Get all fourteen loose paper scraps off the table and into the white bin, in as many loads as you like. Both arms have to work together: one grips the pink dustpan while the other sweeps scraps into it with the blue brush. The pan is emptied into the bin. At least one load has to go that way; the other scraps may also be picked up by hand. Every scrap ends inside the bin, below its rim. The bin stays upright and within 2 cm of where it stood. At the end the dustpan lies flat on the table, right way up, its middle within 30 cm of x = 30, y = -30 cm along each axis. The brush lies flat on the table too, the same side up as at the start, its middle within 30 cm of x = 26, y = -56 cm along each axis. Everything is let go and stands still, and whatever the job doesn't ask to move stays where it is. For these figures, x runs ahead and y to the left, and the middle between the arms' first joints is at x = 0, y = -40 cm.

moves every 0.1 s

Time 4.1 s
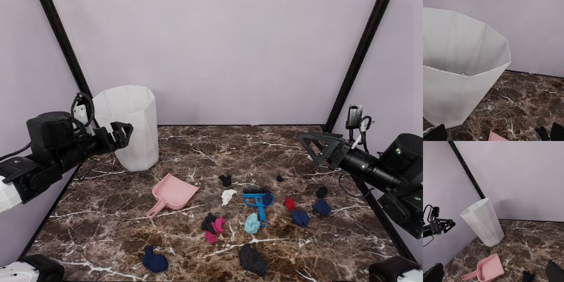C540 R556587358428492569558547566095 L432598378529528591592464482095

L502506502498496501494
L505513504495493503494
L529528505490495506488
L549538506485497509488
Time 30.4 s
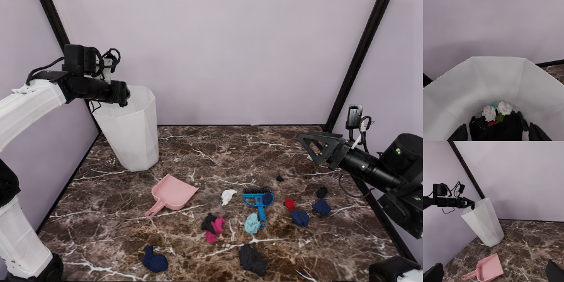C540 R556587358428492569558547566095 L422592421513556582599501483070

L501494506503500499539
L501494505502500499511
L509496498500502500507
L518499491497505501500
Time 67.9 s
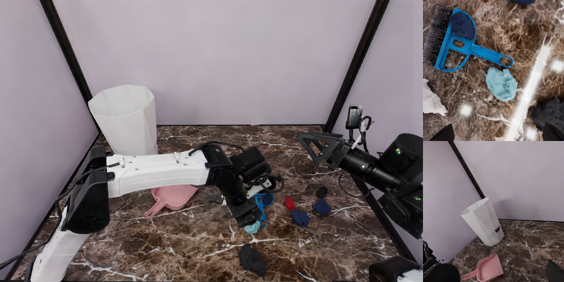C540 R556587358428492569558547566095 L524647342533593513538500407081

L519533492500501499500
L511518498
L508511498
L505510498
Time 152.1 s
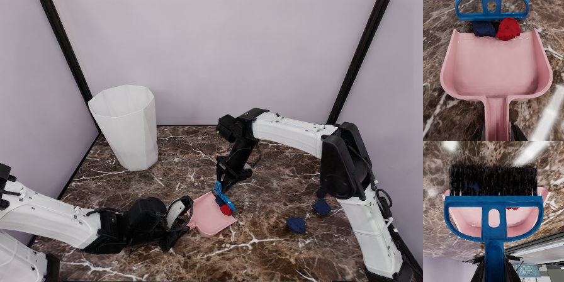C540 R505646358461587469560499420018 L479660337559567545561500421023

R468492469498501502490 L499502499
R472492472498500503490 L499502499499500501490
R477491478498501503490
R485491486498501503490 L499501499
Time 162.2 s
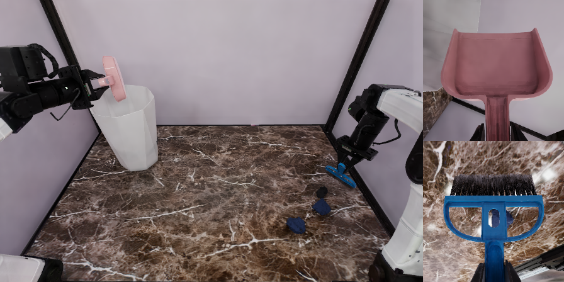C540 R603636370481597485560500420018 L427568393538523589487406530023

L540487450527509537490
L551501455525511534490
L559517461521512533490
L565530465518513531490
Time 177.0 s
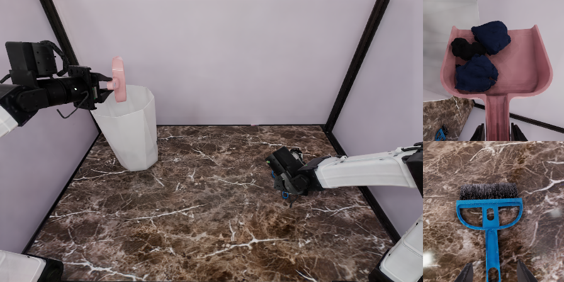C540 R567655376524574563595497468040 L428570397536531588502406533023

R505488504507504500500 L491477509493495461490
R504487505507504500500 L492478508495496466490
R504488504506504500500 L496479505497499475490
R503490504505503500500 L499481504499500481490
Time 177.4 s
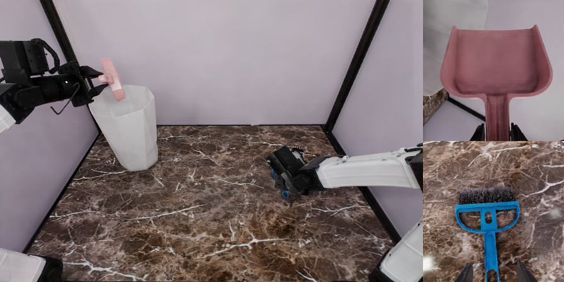C540 R568653376526572565594498465040 L423568399536528589473412539023

R502494503504502500500 L503483502501502488490
R500497502 L505485501502503492490
L505486500502504495490
L505487500502504496490
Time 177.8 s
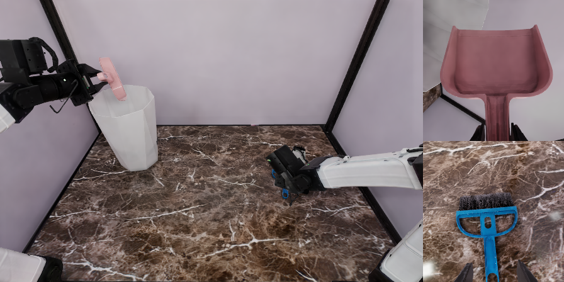C540 R568652377527570567593499464040 L423567400537527589467414539023

L505487500502504496490
R500502499 L504489500502504497490
R500502499 L503493499502503498490
R500502499 L502497500
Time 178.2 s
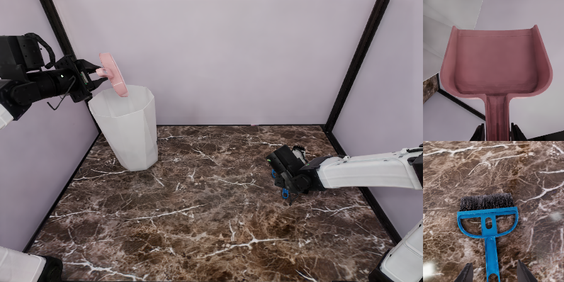C540 R568651377527569567593499464040 L424564400540524588466414539023

R500502499
R501502499
R500502499
R500502499 L499502500
R500502499 L499502500
R500502499 L500503500
R500502499 L500502500
R500502499 L500503500
R500502499 L500503500
R501502499 L500501496505499510490
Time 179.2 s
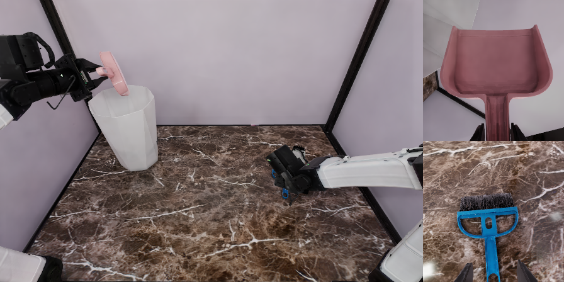C540 R568651377527569567593499464040 L424564400541523588466414538023

R500502499 L500498493511498520490
R500502499 L514499475517503531490
R500502499 L529498457522508538490
R500502499 L540499447525517541490
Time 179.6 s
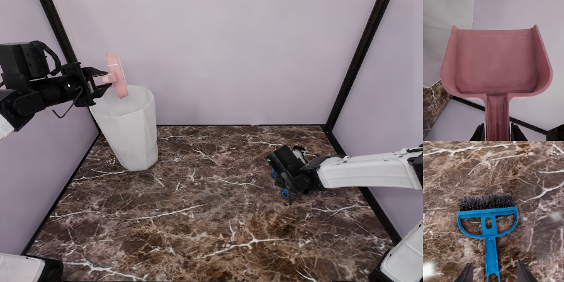C540 R568652377527569567593499464040 L430566393542522588490405528023

R500502499 L542499447527522543490
L533504461526524544490
L528512473523525545490
L527517479521528545490
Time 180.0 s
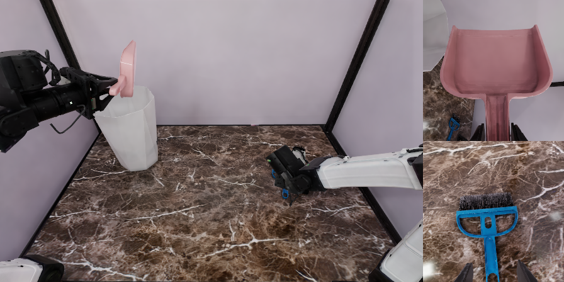C540 R568652377527570567593499464040 L440564381553517583530405501023

L529522478519530546490
L529516481521530544490
L527506485525529541490
L524522485525528537490
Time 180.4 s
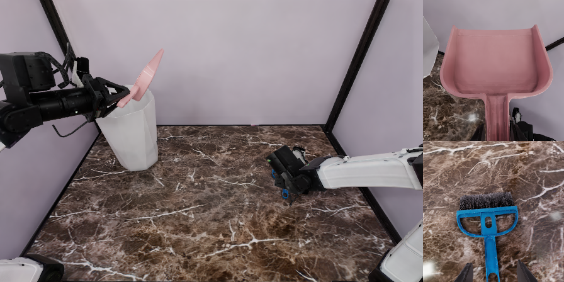C540 R568652377526570567593499464040 L446569378564526572561425473023

L523544483524527534490
L518574485519525533490
L513593488516523532490
L507592492517522530490
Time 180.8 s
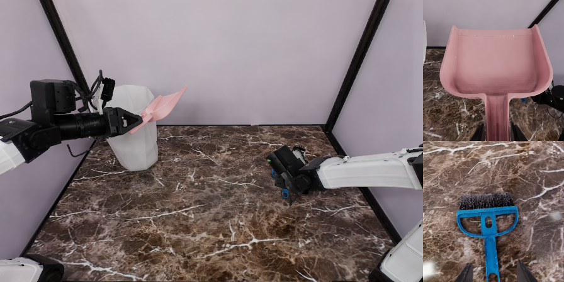C540 R568652377526570567593499464040 L450592375569538561571451450023

L505586494520521528490
L505582497522521527490
L504584501521521527490
L505587501519520526490
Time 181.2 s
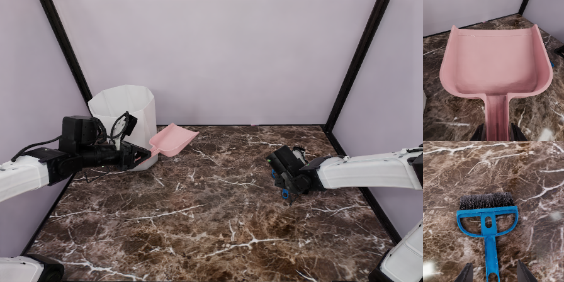C540 R568652377526570567593499464040 L451620373569549554570478432023

L505587501517519524490
L505582498514517520490
L504576497510514517490
L504559497508510511490
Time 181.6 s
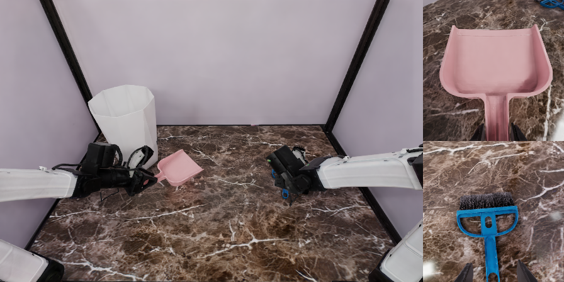C540 R568652377526570567593499464040 L451646372566558548562494422023

L503546496506507506490
L502534496504504503490
L501529495502503502490
L501522494500502502490
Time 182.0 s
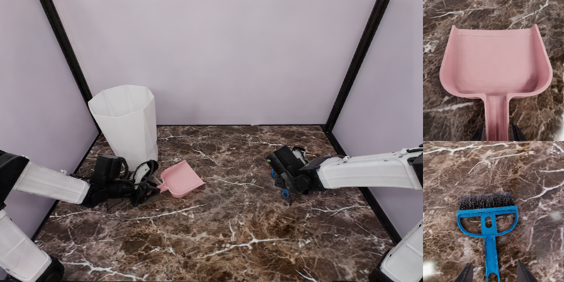C540 R568652377526570567593499464040 L451660372565561546558499419023

L500517493
L500511493
L500511491497501502490
L500510490497501502534
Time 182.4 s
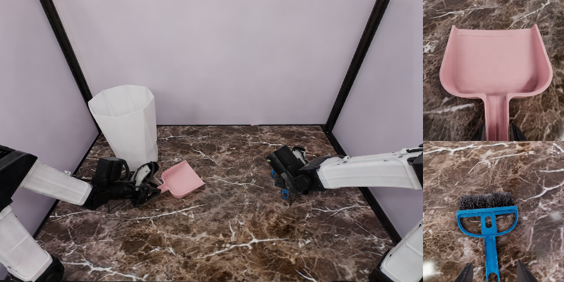C540 R568652377526570567593499464040 L451661372565560547558501419024

L499509490496501502534
L498512486494501503531
L497516481491502504500
L494512474488502505500
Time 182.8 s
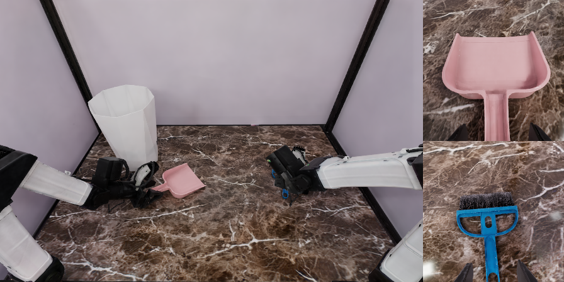C540 R568652377527570566593499464040 L451661372565559547558501419056

L490506468486503506500
L487480473491502504500
L486455481497501501500
L488454488500501500500
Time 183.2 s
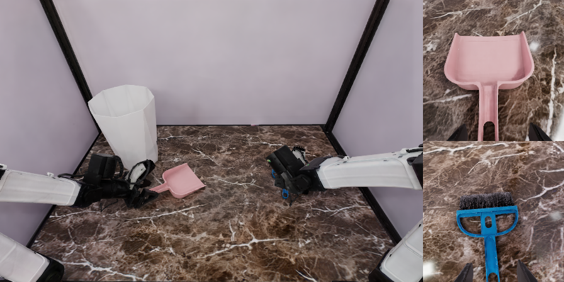C540 R568652377527570566593499464040 L448652368564561546558501418056

L491462493500501499500
L496486490495502500500
L498503487492503501500
L499506487492503501500
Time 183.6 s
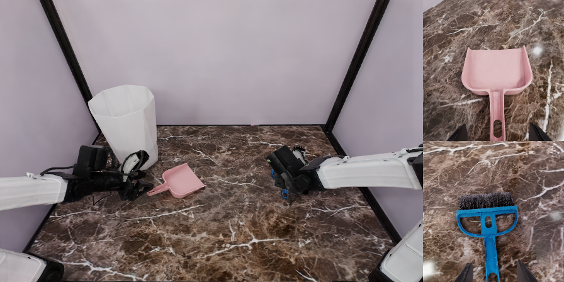C540 R568652377527570566593499464040 L447645369564560548558503419056

L500503490494502500500
L500501492495502500500
L501500493496502500500
L501499494497502499500
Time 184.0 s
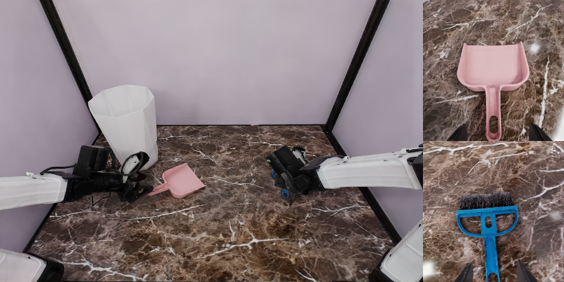C540 R568652377527570566593499464040 L446646367564562546558501418056

L501499496
L500499497
hold
hold
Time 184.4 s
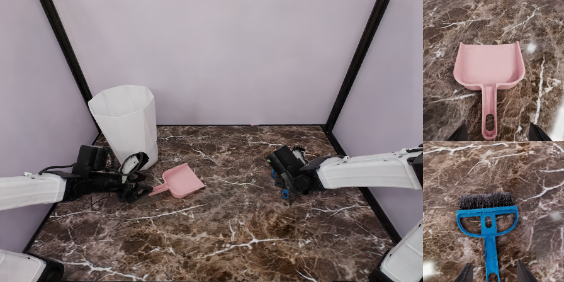C540 R568652377527570566593499464040 L446646366565562544557499418056

hold
hold
hold
hold
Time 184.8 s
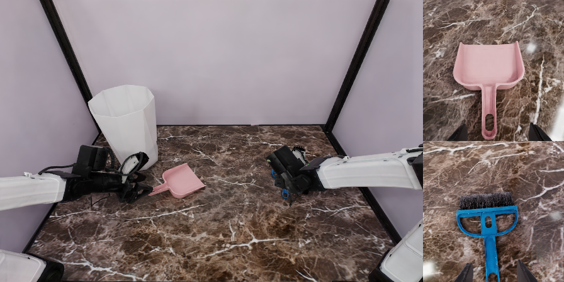C540 R568652377527570566593499464040 L447646366565562544557499418056

hold
hold
hold
hold
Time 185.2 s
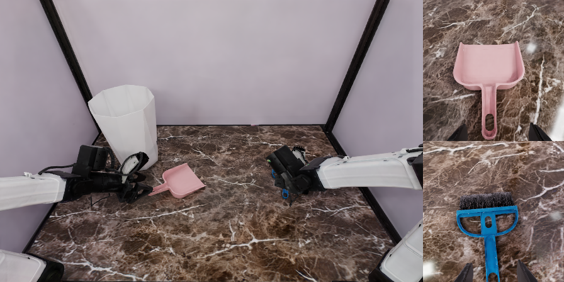C540 R568652377527570566593499464040 L446646366565562544557499418056

hold
hold
hold
hold
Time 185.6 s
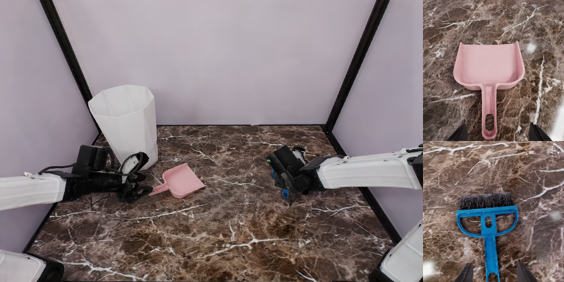C540 R568652377527570566593499464040 L446646366565562544557499418056

done
